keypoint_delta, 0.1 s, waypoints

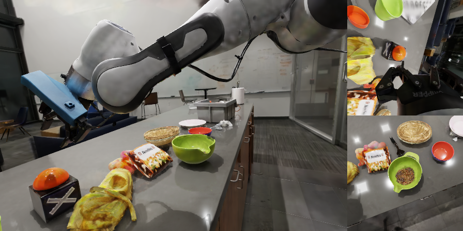R -340 118 446, -67 72 15, -71 -69 14, 69. Camera 341, -1 19 98, 100 8 0

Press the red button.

R511499498507512496482481499
